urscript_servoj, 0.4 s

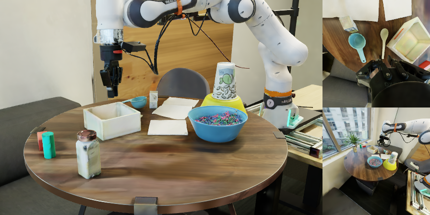R joints -21 41 6 -61 3 105 40, 741 -192 79, 7 11 -99, 84 54 12, 28. Camera 1388 808 431, -62 -71 -32, -75 66 0
servoj([-0.3581, 0.7205, 0.1060, -1.0580, 0.0462, 1.8354, 0.6940])
rq_move(173)

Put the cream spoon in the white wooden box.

servoj([-0.3782, 0.8119, 0.1226, -0.9384, 0.0843, 1.7841, 0.6875])
rq_move(175)
